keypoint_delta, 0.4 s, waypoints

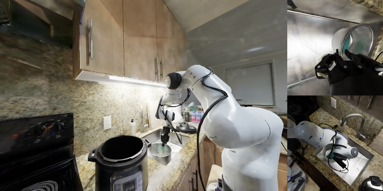R 180 455 807, -26 93 -28, -64 -38 -67, 30. Camera 582, 0 -2 100, 100 3 0

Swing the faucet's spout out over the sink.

R504463507497498500503502506
